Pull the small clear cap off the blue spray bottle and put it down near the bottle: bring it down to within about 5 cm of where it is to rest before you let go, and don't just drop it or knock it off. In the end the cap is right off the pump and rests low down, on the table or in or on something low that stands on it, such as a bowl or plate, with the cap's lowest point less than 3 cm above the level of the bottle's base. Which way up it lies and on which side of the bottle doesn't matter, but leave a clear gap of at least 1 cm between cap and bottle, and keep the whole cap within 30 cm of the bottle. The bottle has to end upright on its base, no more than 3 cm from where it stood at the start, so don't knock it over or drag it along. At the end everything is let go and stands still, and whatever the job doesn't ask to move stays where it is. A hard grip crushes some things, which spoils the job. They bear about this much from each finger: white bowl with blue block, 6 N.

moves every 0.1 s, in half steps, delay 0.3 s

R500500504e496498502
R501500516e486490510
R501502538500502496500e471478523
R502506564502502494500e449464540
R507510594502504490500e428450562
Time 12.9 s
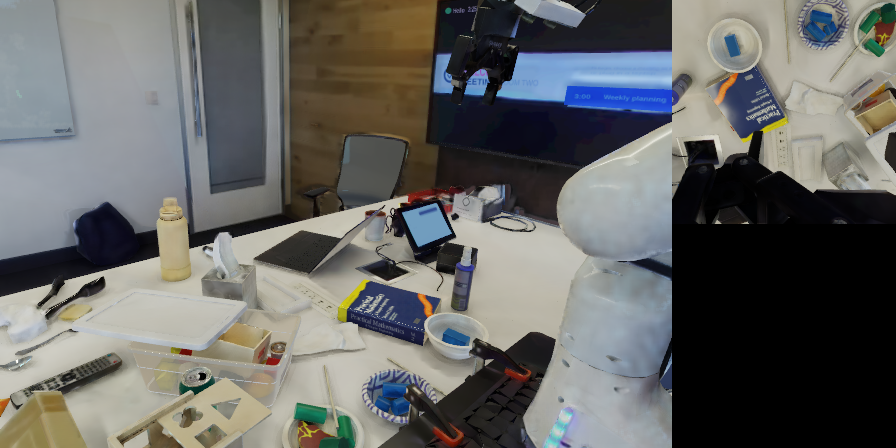C519 R562515448489599509421497439088e620462332

R510516620502504486500e407440585
R513526644499502484500e391436609
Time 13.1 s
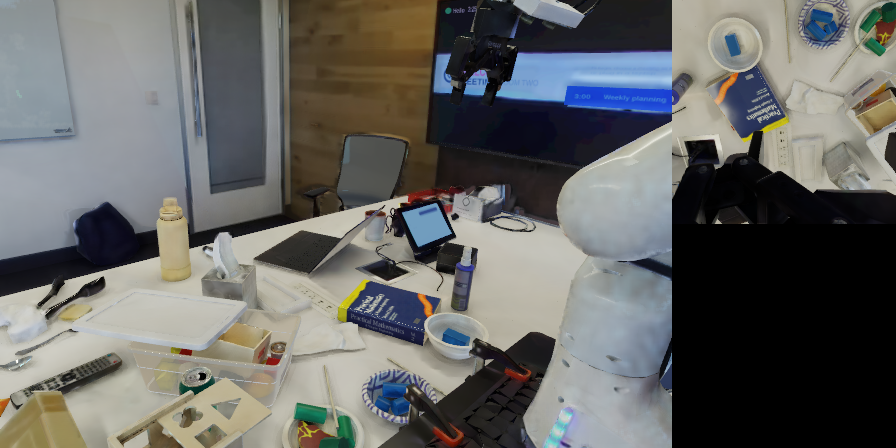C519 R562516449489599510421497439088e619461333

R515540664497500484500e382438636
R520558677495500484500e381446660
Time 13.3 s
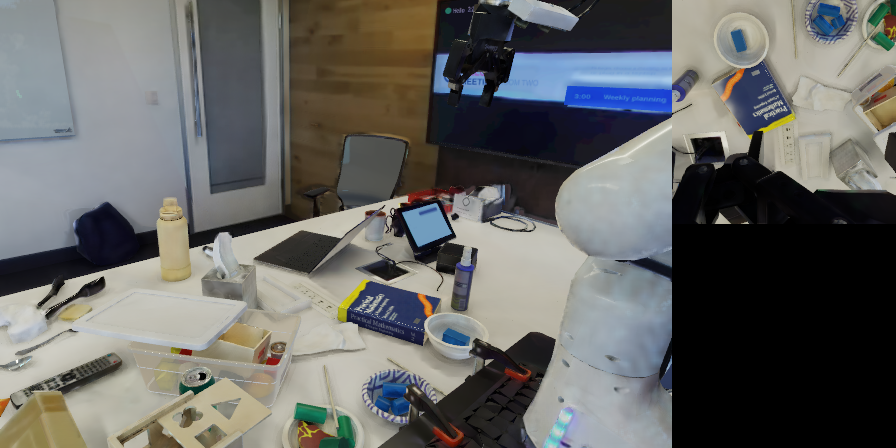C519 R562516453489599511420498440088e617459335

R526578689494500486500e386460682
R532600695492498486500e394478699
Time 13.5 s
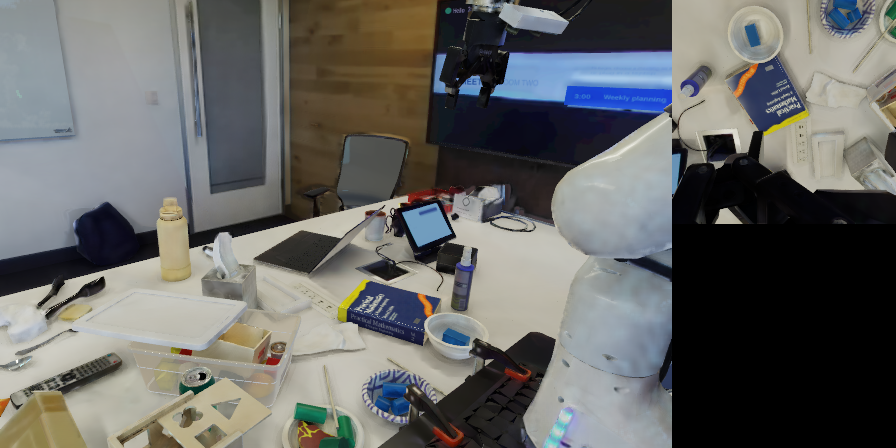C519 R564519464494599512419502441088e610454342

R540622697490498488500e409500713
R548642695490496492500e425522720
